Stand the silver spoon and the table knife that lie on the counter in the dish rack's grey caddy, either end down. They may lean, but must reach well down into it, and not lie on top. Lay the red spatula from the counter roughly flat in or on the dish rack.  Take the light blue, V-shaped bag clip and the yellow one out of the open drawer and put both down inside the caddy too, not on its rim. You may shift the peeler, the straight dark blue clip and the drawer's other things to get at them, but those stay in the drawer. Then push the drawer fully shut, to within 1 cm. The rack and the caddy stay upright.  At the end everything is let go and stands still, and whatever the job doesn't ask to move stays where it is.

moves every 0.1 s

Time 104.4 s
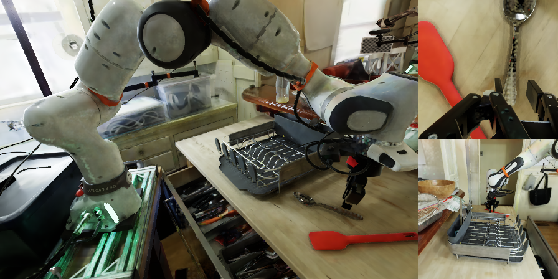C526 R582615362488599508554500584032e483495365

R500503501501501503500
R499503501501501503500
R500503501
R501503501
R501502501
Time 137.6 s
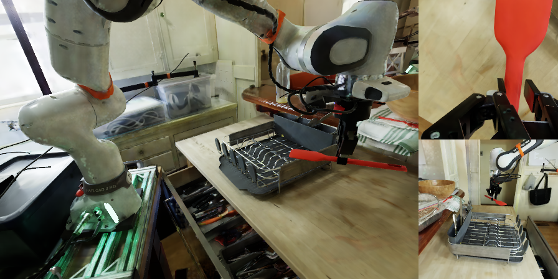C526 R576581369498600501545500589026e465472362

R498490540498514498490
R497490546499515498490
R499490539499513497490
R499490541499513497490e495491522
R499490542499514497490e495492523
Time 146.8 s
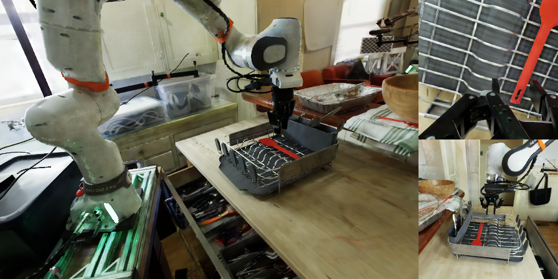C526 R553581421500600508575495566038e453460380

R472485464507482497462
R472487463507482497462
R473489464506483497464
R473491463506483497474
R473493463506483496483
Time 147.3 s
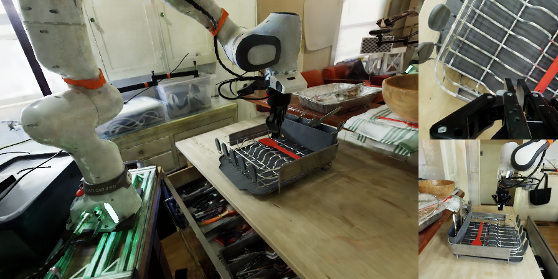C526 R544578406499599514558489580004e442455378

R473495463507483496492
R473498462507483496500
R474500461506483496500
R475501460506483496500
R481499472505488496500
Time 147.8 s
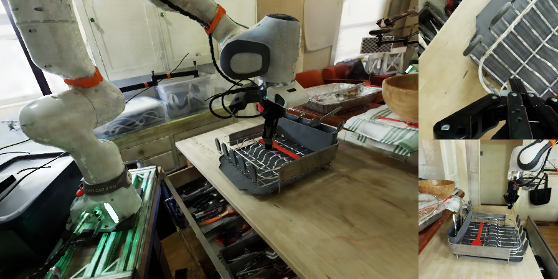C526 R534580391497598520540483590000e435452377

R481499473505488497500
R480499472506487497500
R478500467507485497500
R482499474506488497500
R481499472506488498500
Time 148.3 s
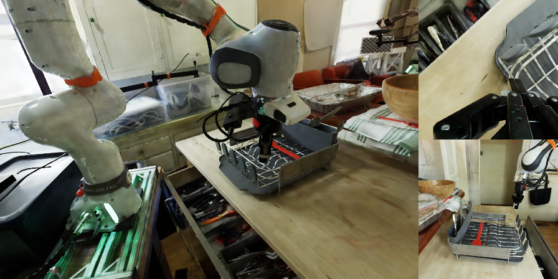C526 R526583379496597524525478594000e432451376

R480499472506486498500
R478499468507485497500
R483497475506488497500
R482498474507488497500
R481499473507487497500
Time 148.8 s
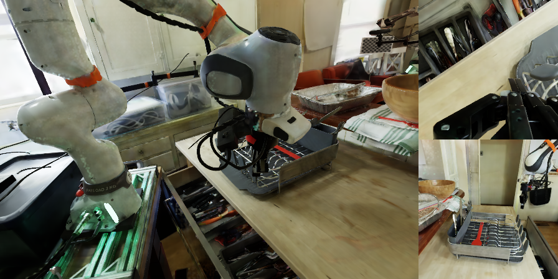C526 R518586366492596527509474596000e431451374

R479500469507485497500
R485499476506489497500
R484502475506489498500
R483505474506488498500
R479509469506486498500
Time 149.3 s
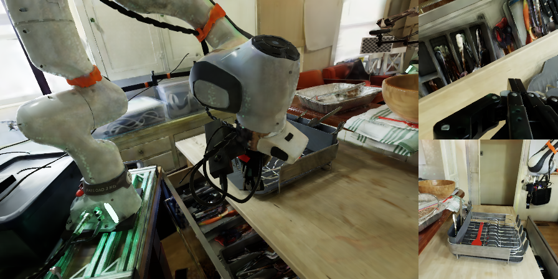C526 R510588356490595531495468595000e430451371

R485508476505489498500
R484512474505489498500
R483515473505488499500
R479519469505487499500
R477523468505487499500
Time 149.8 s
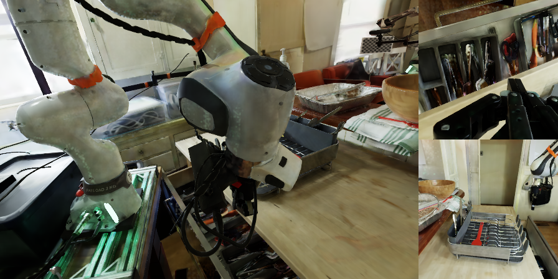C526 R502593346487593534482464592000e432452367

R476527468505488499500
R477529469505488498500
R486521477503491498500
R488524477502492498500
R487527477501492498500
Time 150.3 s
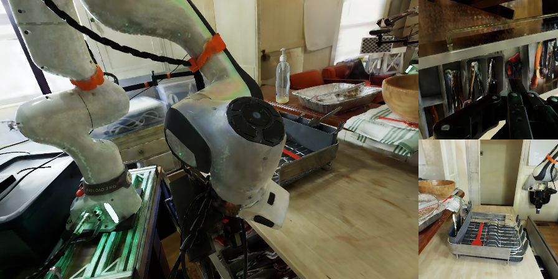C526 R493601338483592537473460587000e436455361

R484532474502492497500
R488527477502494498500
R486530478502494498500
R486533478501493498500
R485537477501493497500
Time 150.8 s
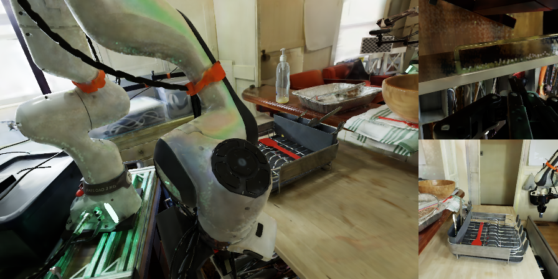C526 R485612331481591537465458584000e440459353

R485542478501493497500
R484546480501494498500
R486545482501494498500
R489547487501495498500
R492549489501496498500e528531474
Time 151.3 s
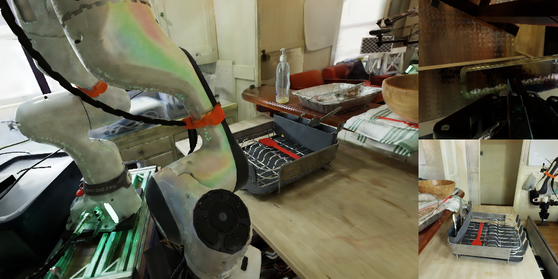C526 R477627328480590538460457581000e446466344

R494547490500497499500e527532476
R497549493
R500551497
R502551499
R502553501
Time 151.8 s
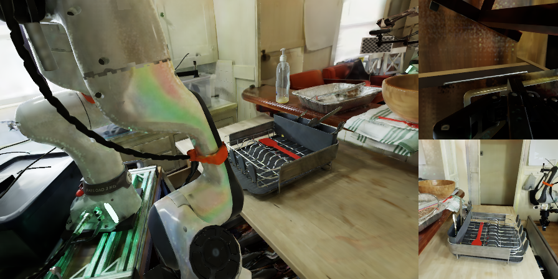C526 R472643328478590537458457580000e454476336

R503554502
R503553502
R509545503
R514536504
R519525503
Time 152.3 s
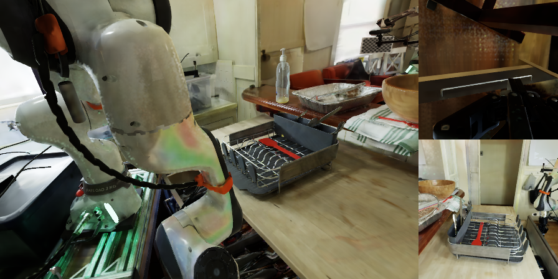C526 R471657332478590538458456580000e460488330

R522516502
R522510501
R522507502
R523506504500501498500
R526506507500501497500
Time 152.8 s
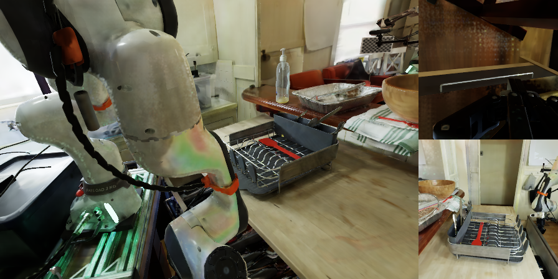C526 R475659334479590538457457579000e462490330

R537506513502502493500
R547506518504502490500
R556506523506502487500
R561506525507501485500
R562505526508501484500
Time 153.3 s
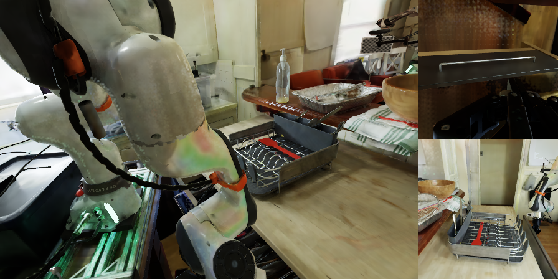C526 R487660340488590542453457577000e461492327

R561505526509501484500
R559505524509501484500
R556505522508502484500
R552505519507502486500
R548505517506502488500
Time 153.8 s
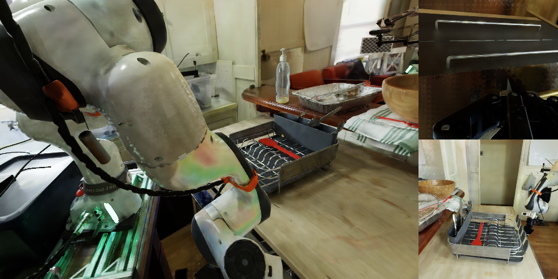C526 R504659350502586550446459573000e458497322

R537505511504502491500
R534505509503502493500
R531505508502502494500
R526505505502502495500
R525505504501502495500
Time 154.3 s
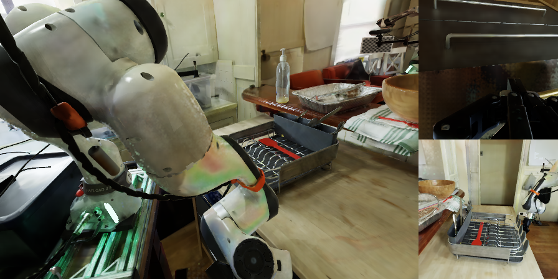C526 R511660354506585553444459572000e459501320

R524505504501501496500
R524505504501501496500
R521505502500501497500
R521505502500501497500
R522505502
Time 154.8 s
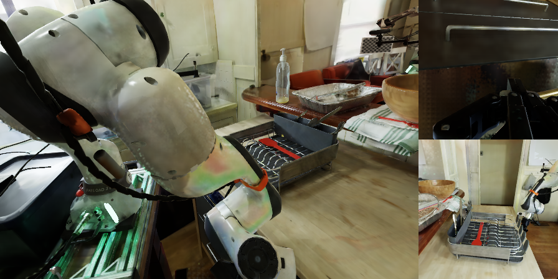C526 R514660355508584554443459571000e459502320

R523505503
R524505504
R522505503
R520504502
R519504501
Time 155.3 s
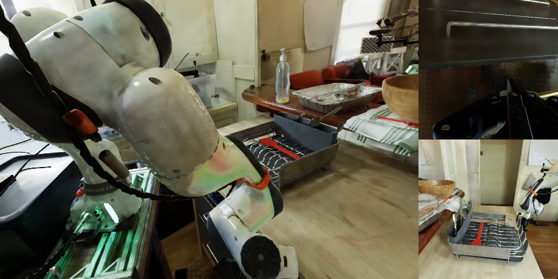C526 R516660356508584554442460571000e460502320

R519504501
R519504501
R519504501
R519504501
R519504501
R507501493
R494499485
R488497481
R477485473497502501540
R467472469495502503540
R465452468491502507540
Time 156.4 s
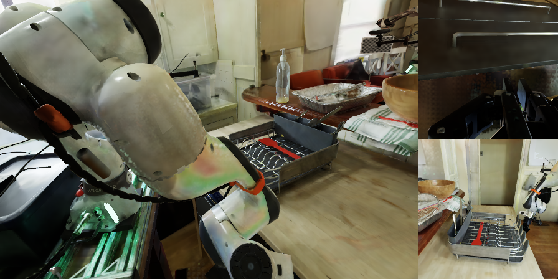C526 R511657349508585552445461574015e456498320

R466435469488501510540
R475444479491501509540
R483459488493500507540
R490477496496500504540
R492490499498500503539
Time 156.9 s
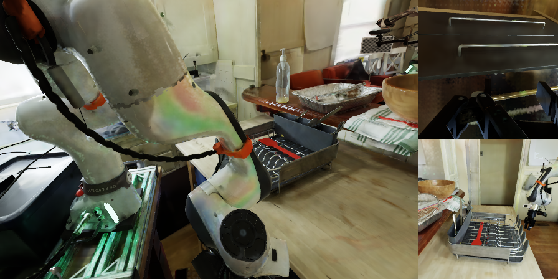C526 R505643343503590544447464577058e453482328

R494497499499501503531
R496499498500501502522
R499498498500501501513
R502496499500501501505
R503496499
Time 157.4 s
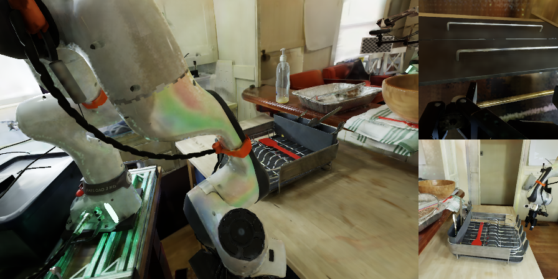C526 R503643343501590544448463577084e453481330

R503497500
R502499500
hold
hold
hold
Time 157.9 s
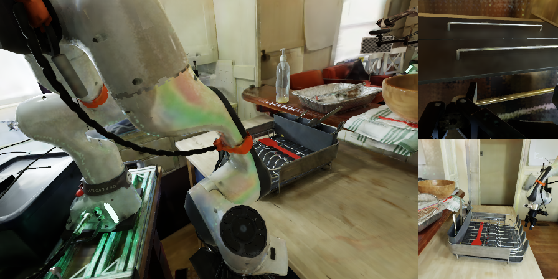C526 R503642343501590544449463578084e453480331

hold
hold
hold
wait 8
R502500499
R502500499
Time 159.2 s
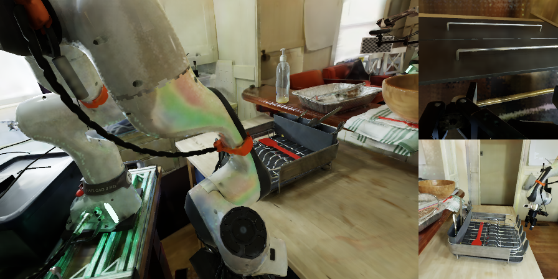C526 R503642343501590544449463577084e454480331

hold
hold
hold
hold
hold
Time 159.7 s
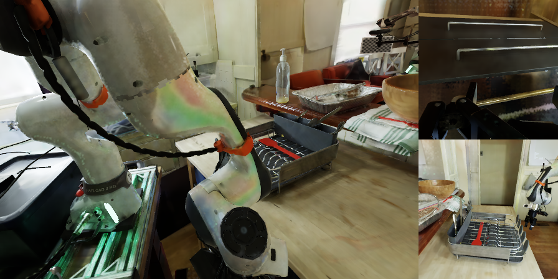C526 R503642343501590544449463578084e454480331

hold
hold
hold
hold
hold
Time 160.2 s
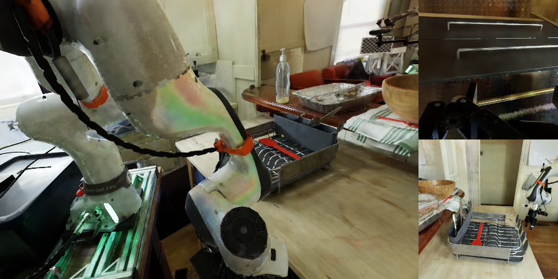C526 R503642343501590544449463578084e454480331

hold
hold
hold
hold
hold
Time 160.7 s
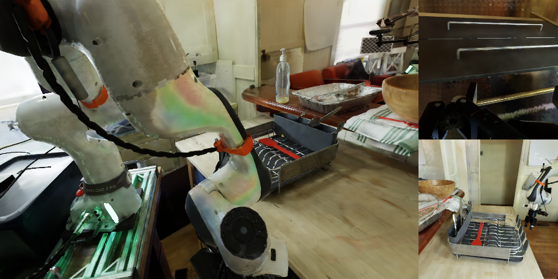C526 R503642343502590544449463578084e453480330

done
